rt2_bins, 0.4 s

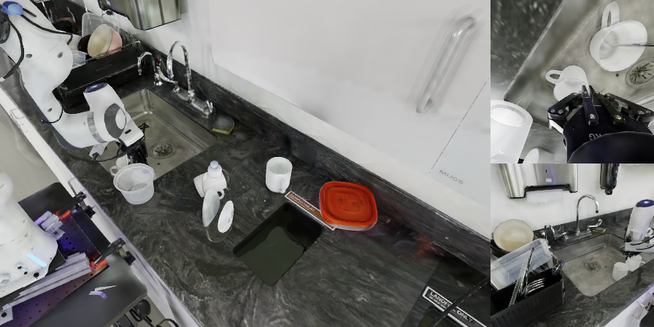R 423 55 97, 14 -17 -98, 72 69 -2, 7. Camera 102 -749 924, 51 49 -71, 70 -72 1

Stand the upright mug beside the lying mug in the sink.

0 128 128 120 128 128 128 255
